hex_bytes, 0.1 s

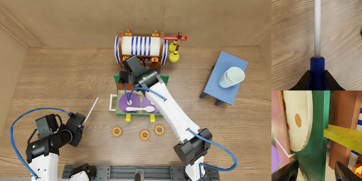R 6 659 302, 3 86 50, 3 -50 86, 43. L -294 727 54, 13 94 30, 92 0 -39, 15. Camera 869, -3 94 33, 100 3 0

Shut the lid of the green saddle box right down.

7F9800802800800800874800800800800800800FFF
